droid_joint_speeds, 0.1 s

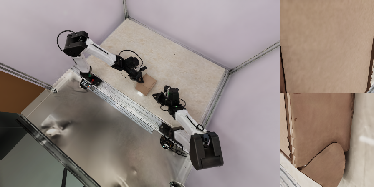R joints 43 73 21 7 -32 58, 156 -133 67, 8 80 -60, 1 -60 -80, 0. L joints -55 101 51 7 23 -66, 197 2 70, 6 -76 -65, -1 -65 76, 0. Camera -81 -171 819, 24 17 -96, 57 -82 0

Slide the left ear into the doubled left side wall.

[0.07, -0.14, -0.05, -0.08, 0.05, 0.06, 1.00, 0.00, 0.00, 0.00, 0.00, 0.00, 0.00, 1.00]
